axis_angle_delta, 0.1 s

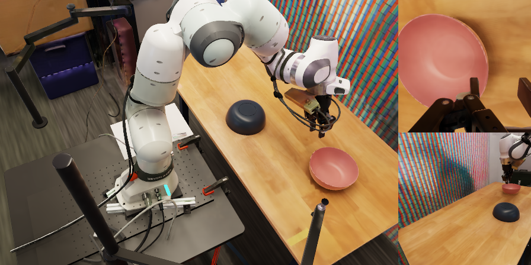R 570 -113 146, 1 -33 -94, -1 94 -33, 40. Camera -118 -618 1079, 25 56 -79, 91 -41 0

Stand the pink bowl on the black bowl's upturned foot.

position: 0.9 -0.3 -0.1; rotation: 0.95 0.14 -0.27 1.6; gripper: 4.1
